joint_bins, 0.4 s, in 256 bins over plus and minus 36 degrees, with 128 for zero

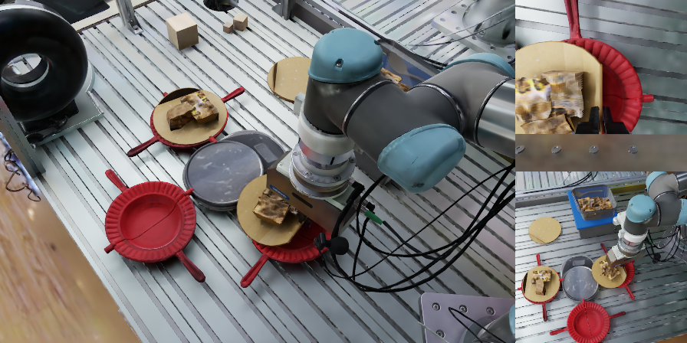R joints -5 -105 126 -111 -90 77, 365 78 64, 0 0 -100, -99 -15 0, 3. Camera 141 399 729, 44 -39 -81, -65 -76 2

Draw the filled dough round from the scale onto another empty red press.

126 119 136 129 128 126 0
